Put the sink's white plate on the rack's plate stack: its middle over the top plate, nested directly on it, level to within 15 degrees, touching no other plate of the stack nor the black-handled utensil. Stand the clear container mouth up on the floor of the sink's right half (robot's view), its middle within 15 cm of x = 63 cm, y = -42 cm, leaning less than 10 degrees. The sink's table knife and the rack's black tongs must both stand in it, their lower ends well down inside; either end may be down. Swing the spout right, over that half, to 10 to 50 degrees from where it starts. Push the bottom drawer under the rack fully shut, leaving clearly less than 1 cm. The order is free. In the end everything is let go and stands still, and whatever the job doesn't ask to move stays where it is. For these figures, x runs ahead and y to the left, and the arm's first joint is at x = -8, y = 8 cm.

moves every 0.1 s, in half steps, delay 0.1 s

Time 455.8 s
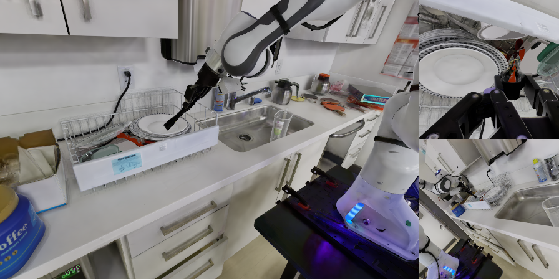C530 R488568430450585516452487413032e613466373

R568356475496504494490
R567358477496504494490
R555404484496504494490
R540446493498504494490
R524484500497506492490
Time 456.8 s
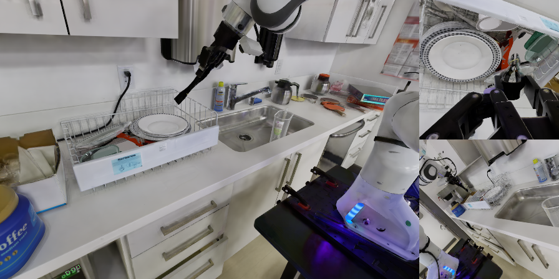C530 R499541426451586514451487414032e633461364

R500500500
R496498500
R496496500
R496496498
R496496498
R496496498
R496498500
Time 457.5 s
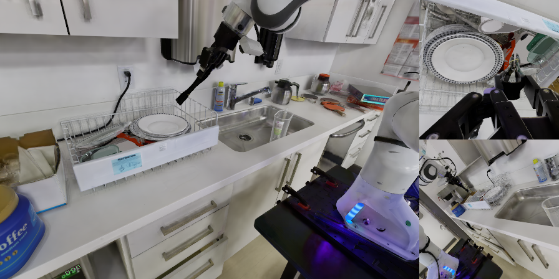C530 R499541426452587515450487414032e633461364

hold
hold
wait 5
R503500512e496500502
R507502546504500496490e485500509
R517506601507502489490e465502521
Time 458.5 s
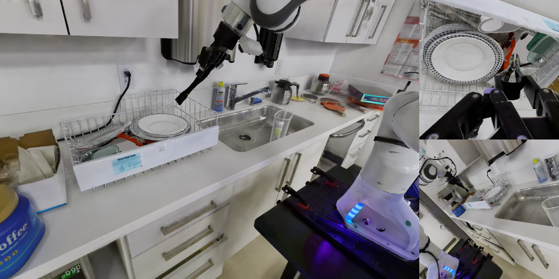C530 R499541427452587515450487415032e632462365

R532514664511502483490e442506536
R555522727512502477490e424512556
R582534777514500471490e412520581
R561528708510498477490e429518567
R587536726508498473490e430526585
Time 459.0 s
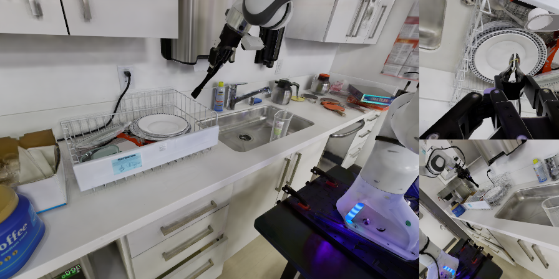C530 R513545465465591523445500417032e624463374

R624544748506498469490e438536607
R602534693504496476490e454532588
R651544726500498474490e466544613
R700558742496498470490e482556634
R656544683496496478490e488546607
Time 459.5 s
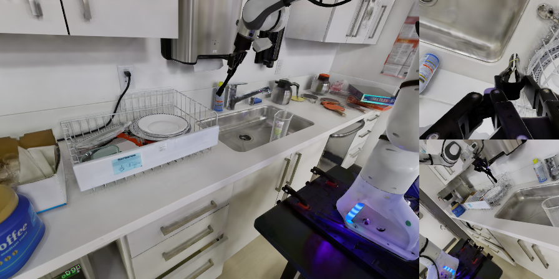C530 R536552501481595525444511418032e617468388

R699554694494496478490e505558622
R734564685490496477490e523570629
R676548635491496485490e521556599
R712556635489496485490e538566606
R731560617487496485490e552572604
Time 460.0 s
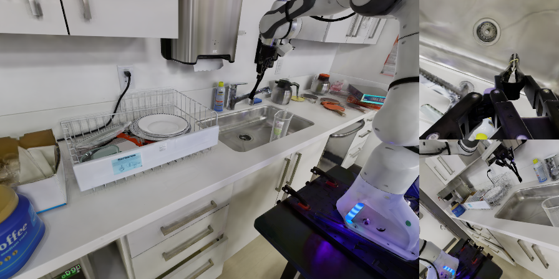C530 R580562535497598521444516419032e619478408

R756564606485496485490e566578601
R684548577489496493490e554562576
R663544558490496497490e553560566
R625536541490494499490e546552551
R590524529492494499490e535540538
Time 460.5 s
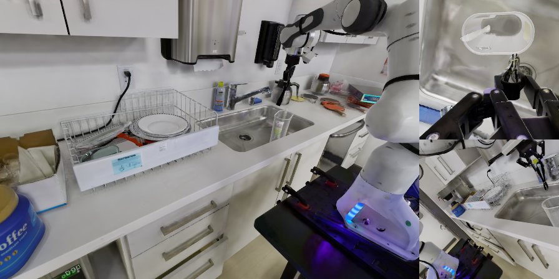C530 R624573550507599512444514418032e628488422

R550514522496494500490e524528524
R513506515498494502490
R491500509500494504490
R486498505500494504490
R490498503500494504490
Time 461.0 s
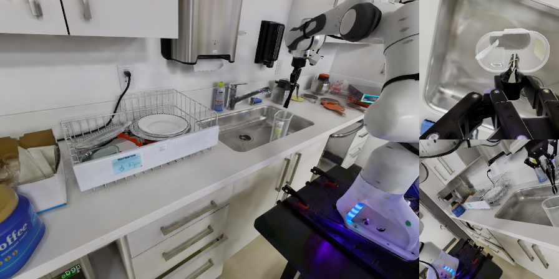C530 R633575552509599510444513418032e632492426

R494500502500494504490
hold
hold
hold
hold
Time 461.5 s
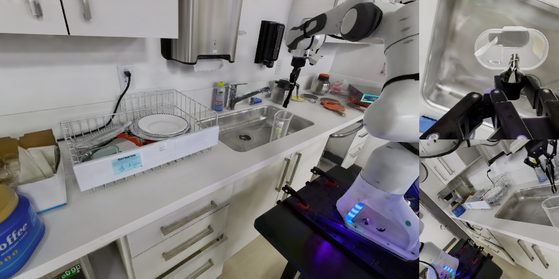C530 R633575553507599510446512417032e632492427

hold
hold
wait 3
R498528496
R495558492
R495586490500500498490
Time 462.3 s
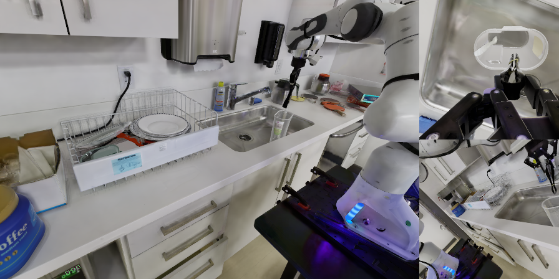C530 R632576552507599509446512416032e633493427

R495576490
R495580490
R498580494
R498586494
R500568494
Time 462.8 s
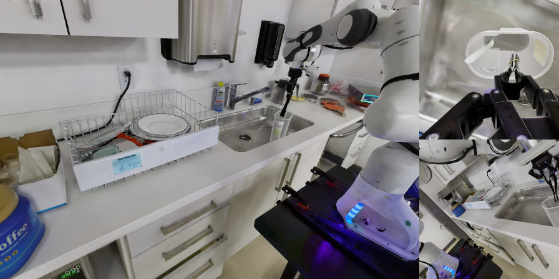C530 R632591552506599508447510416031e632497430

R500572494
R500576494502502496490
R500586494
R500568496
R502572498504502496490
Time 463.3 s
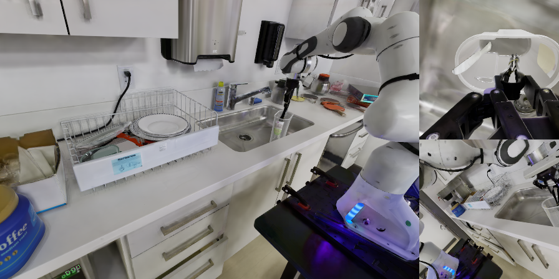C530 R631606551506600507448509415031e632502433

R504576498504502496490
R504582498504504496490
R504568498504504494490
R504562500506504494490
R504552502506504494490
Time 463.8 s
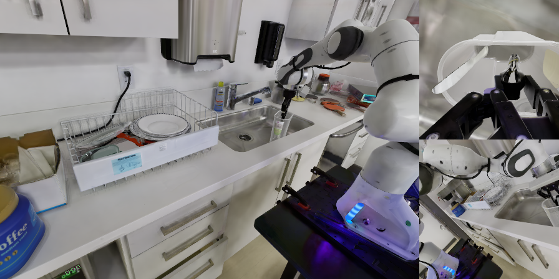C530 R631621551506600507448509415031e632508436

R506544502506504494490
R506540502504504494490
R506532502504504494490
R506522506506504494490
R507516508506504496490
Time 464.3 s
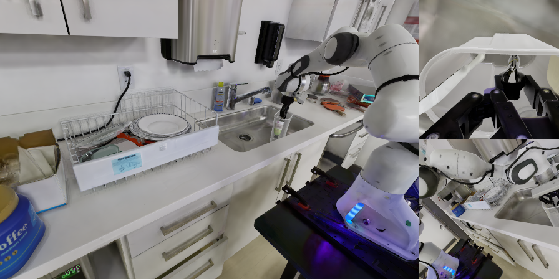C530 R631629550506600507448509415031e632512438

R507514508506502494490
R507516508504502494490
R507518508504504494490
R507520508506504496490
R507516508506504496490
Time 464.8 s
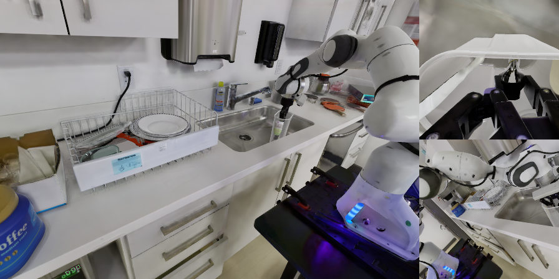C530 R631632550506600507448509415031e632514439

R507510508506504496490
R506504506504504496490
R504500506504504494490
R504498506504504494490
R504498506504502496490
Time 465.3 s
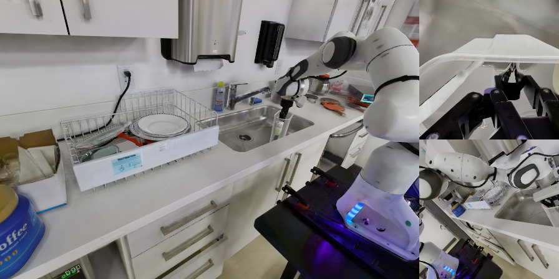C530 R631634551507600507447510416031e632515439

hold
hold
hold
hold
hold
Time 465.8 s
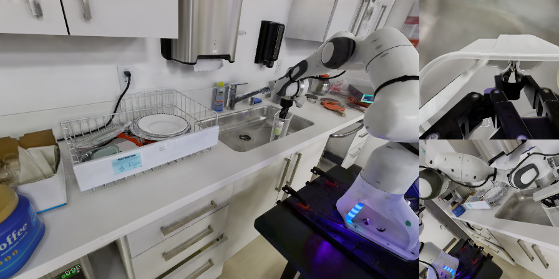C530 R632634551508599509447512416031e631515439

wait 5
R500500496500500500516
R500500496500500500516
R500500496500500500516
R500500496500500500509
hold
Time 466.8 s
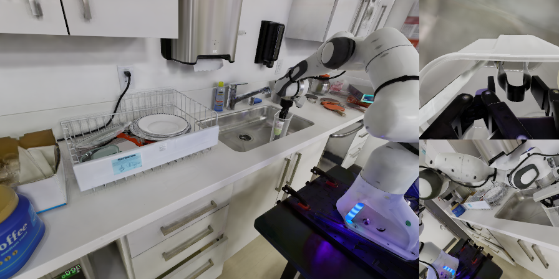C530 R632634551508599509447512416047e631515439

hold
hold
hold
R500496498
R500496498
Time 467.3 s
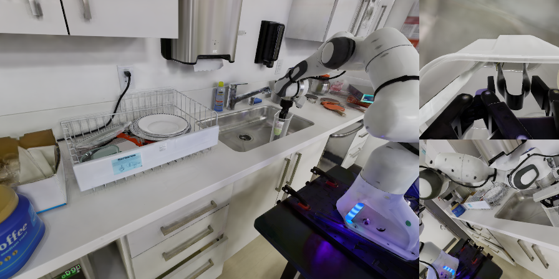C530 R632634551508599509447512416047e631515439

R500496498
R500496498
hold
hold
hold
R500452500
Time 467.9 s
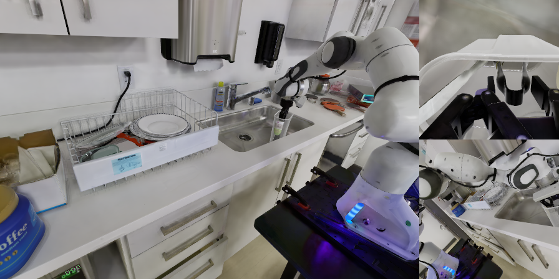C530 R631634551508599509447512416047e631514439

R500404500
R501362492
R500338478494500502500
R501334460490500507500
R500338448487498511500
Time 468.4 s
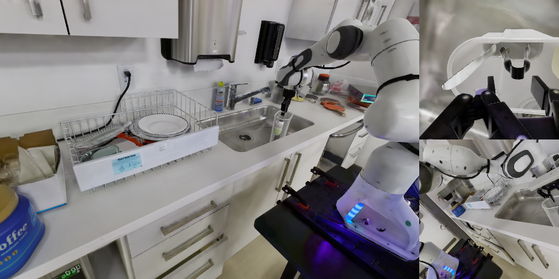C530 R632615553508599511446514417047e632505435

R498346440485498517500
R493352436486496521500
R491354438488494523500
R489354439488494523500
R487400455489494519500
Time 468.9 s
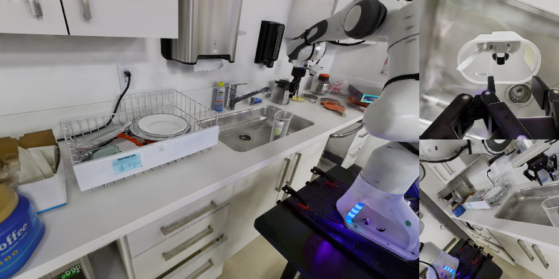C530 R633585545503600506444507417047e634490424

R486444469493494515500
R485486483495492510500
R483508491495492510500
R486512495495494508500
R488506499497494508500
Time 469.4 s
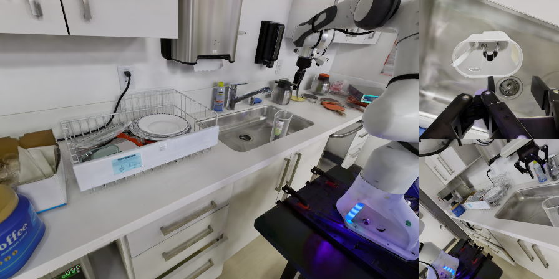C530 R633575540499600504444503417047e635484419

R490502503497494508500
R494500504498496506500
R499498508
R499498510
R499498510
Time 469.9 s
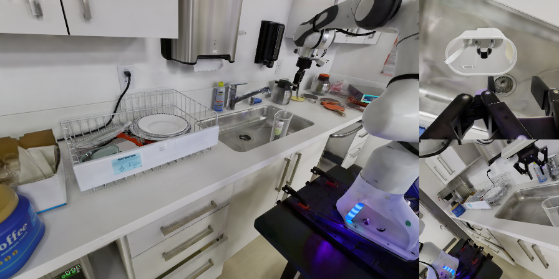C530 R632575539495600503447500415047e636484419

R499498508
R498500506
hold
hold
hold
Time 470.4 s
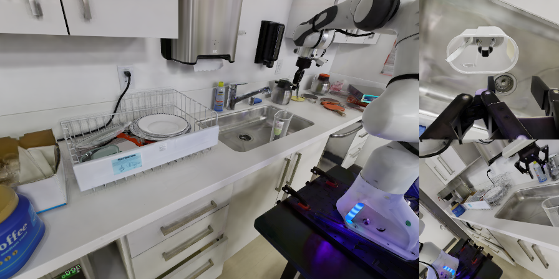C530 R631575540495600503447500415047e636485420

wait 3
R494500496e496498498
R477506490498500496500e490496497
R450514478495498492500e477494494
R421524464495498486500e465490489
R392534448494498478500e453484481
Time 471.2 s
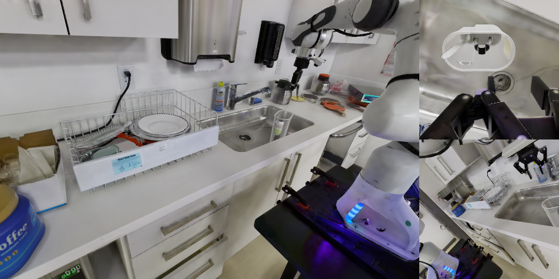C530 R627576540495600501448499415047e634485420

R372542427496496470500e442478472
R355546406498494466500e435472461
R343544387501490462500e430464447
R336542368507488461500e429458433
R335538350515484461500e430452421
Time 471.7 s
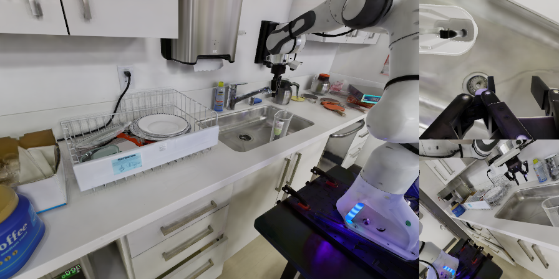C530 R598585527512599496453502412047e622484418

R335538334523480460500e435448410
R340536319529476464500e441448400
R347536305536470467500e448448394
R358534292542466473500e458448387
R372532281545462481500e469448382
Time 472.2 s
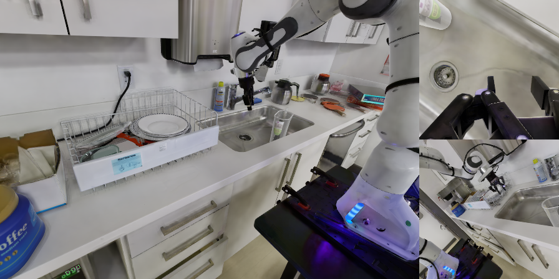C530 R561594495536593511470522407047e607480405

R385528274547456489500e481450379
R403526266548452496500e493450378
R420524263546448505500e507452381
R440524262543446511500e520454384
R461522266537444517500e530456392
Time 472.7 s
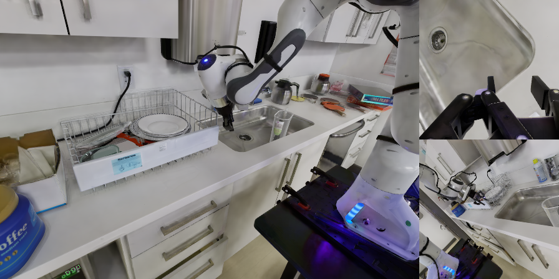C530 R535601452537581546500550413047e599474386

R479522271532442522500e541460399
R498520282526442526500e549462406
R515520292518442529500e558464416
R530518307512444529500e563466425
R541516325506446528500e566468437
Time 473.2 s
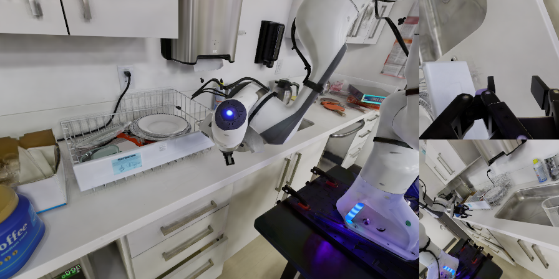C530 R527608409508571570523567430047e600470369

R551514344502450526500e566472449
R556514366498454522500e565474459
R558512385495460518500e562478467
R553508408493466515500e558480476
R547504430493474513500e551482484
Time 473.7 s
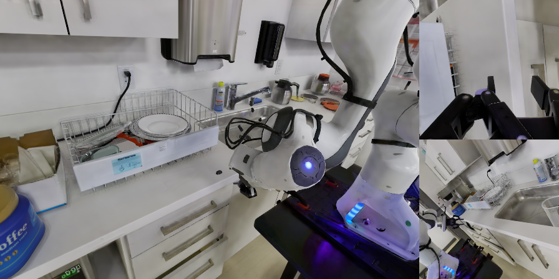C530 R533612382479567571533573441047e605467359

R537500453493480511500e546484493
R528498474492488507500e538488499
R523498484492492505500
R517498491492494503500
R518500493492494503500
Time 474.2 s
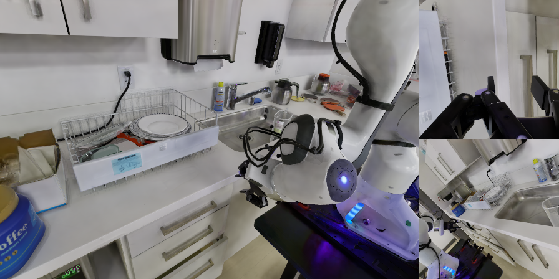C530 R536612375471566569535575443047e608466357

R518500495492494503500
R518500493492494503500
R518498495494496502500
R512496497
R506496498
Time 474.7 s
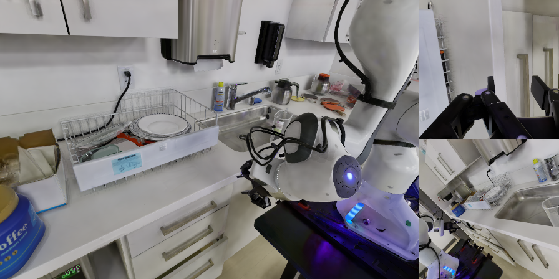C530 R538613374469568566536573442047e610466358

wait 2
R496502500
R496504500
R496504500
R496504500
R496504498
R498504498
R496504498
R496504498
R492506497e486504499
R475514488494502504500e472510500
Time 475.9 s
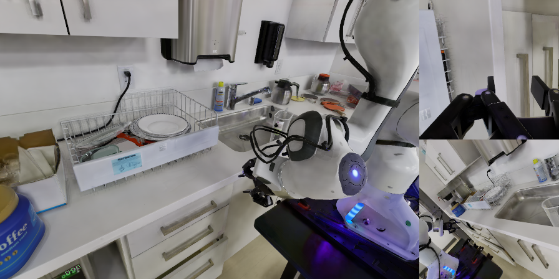C530 R539612374468568566535573442047e611465358

R450528476489504509500e448518502
R421546462481506513500e418530502
R396568449475510518500e388548504
R375592441467512520500e360566508
R361618434462516523500e341590514
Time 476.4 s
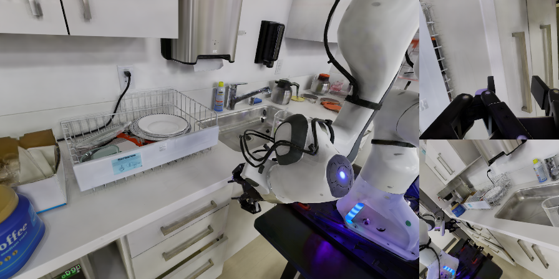C530 R528616368463571560527570434047e603469358

R353644431456522523500e327614521
R351668431450526524500e322640527
R355692430445530522500e326664533
R365710436443534520500e336686536
R379724443441536518500e355706541
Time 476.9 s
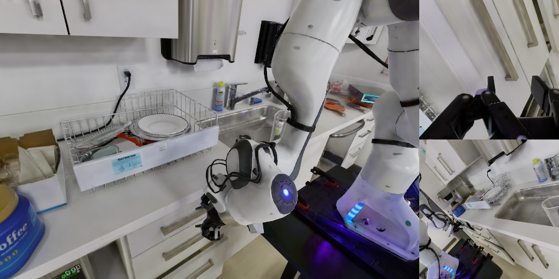C530 R502639357457579543506550414047e577487362

R398732449441538518500e375718541
R419736458443540516500e401726543
R441734466445542512500e425728542
R462726475449542510500e451724538
R479712482452540507500e472712532
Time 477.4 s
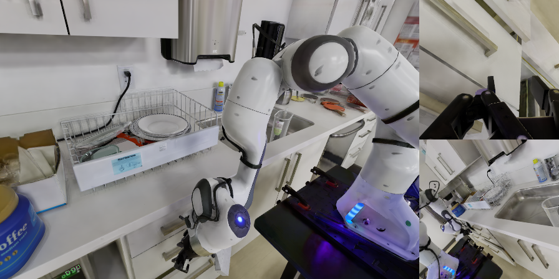C530 R488678351456586524479517404047e557522370

R493692486458536507500e490696527
R503668488464532505500e503672520
R509642489470528504500e511646513
R509610489476522502500e515616507
R503574490484514503500e512582501
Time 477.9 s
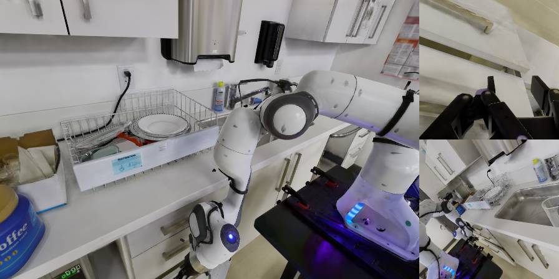C530 R490709351458590513458494409047e555552375

R497542488490506503500e508548495
R493518488494502502500
R493506488
R495502488
R499504490
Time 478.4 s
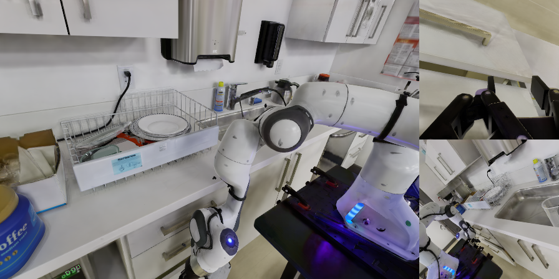C530 R490716351457590511454488412047e557560376

R503504490
R503506492
R504504494
R502502496
hold
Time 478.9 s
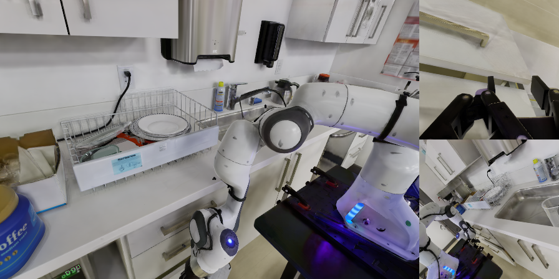C530 R490716349457590510454488412047e557561376

hold
hold
R498500504
R500500504
hold
hold
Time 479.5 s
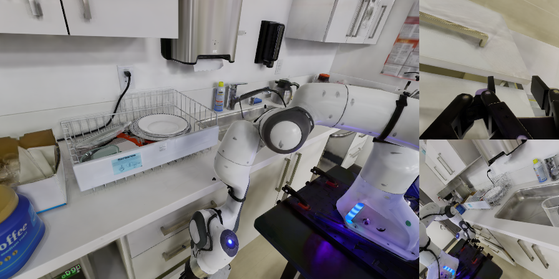C530 R490716349457590510454488412047e557561375

hold
hold
R514514523506504500460
R527530546512506499460
R539542563516508499460
R547550573518510499466
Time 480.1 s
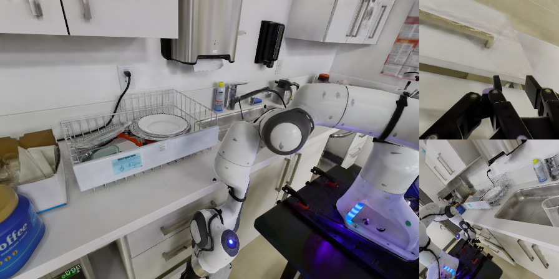C530 R493719354458590513453491412024e557562375

R551550572520510499476
R551548572520510499486
R553546570518508499500e512528523
R555544568518508499500e514528527
R557544568516506499500
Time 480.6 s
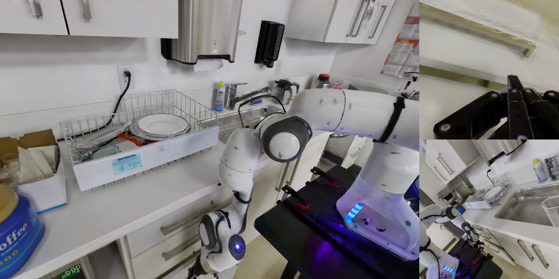C530 R502729367460588525449501414000e559567377

R565542567514506497500
R569540567514504495500
R569538565514502495500
R573532563512500493500
R575530561510500493500e515514541
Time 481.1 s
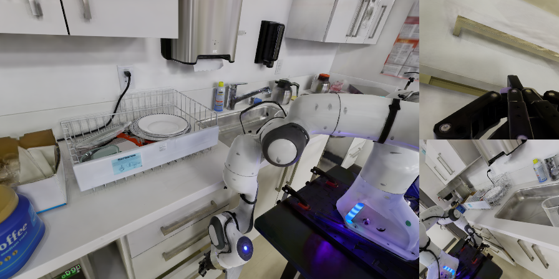C530 R512736378463587531448508415000e561572380

R577526561509500491500e517510547
R581520562507500489500
R585514562507500487500
R585508560507498485500
R586504556505496484500
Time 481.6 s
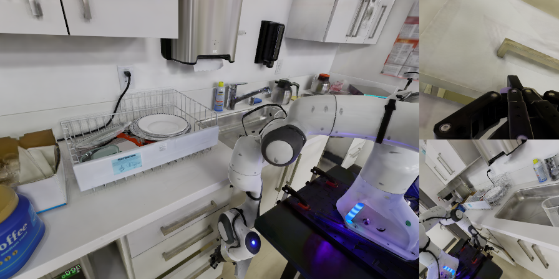C530 R526742390467588534449514415000e563574385

R588500554503494484500
R588498550501494482500
R580496556501498484500
R567494559501502488500e520486561
R547492543499502492500e520486557
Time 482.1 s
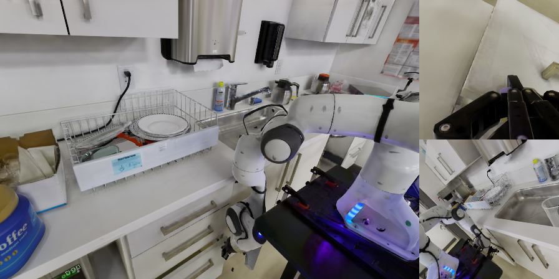C530 R540744403474589537451521415000e565575390

R523492534500506500500
R504490530500510506500
R491490521502508506500
R482490527505510510500
R476490532507510512500e519498537
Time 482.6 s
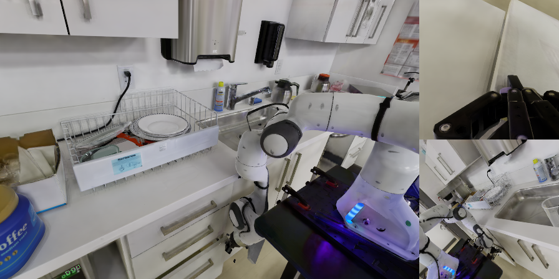C530 R544744408476590536448520417000e568575397

R473490536507512514500e521500539
R475492536509510513500
R475492536509508511500
R476494534509508511500
R476496532507508512500
